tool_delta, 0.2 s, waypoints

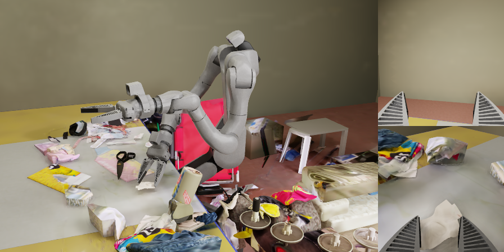R -175 769 1416, -28 64 -72, -93 0 37, 68. L -349 412 1239, -87 0 -50, -50 0 87, 119. Base. Camera 810, 0 34 94, 100 0 0

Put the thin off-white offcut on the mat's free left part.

R491503510500500500497 L500500500500500500500 B500500500
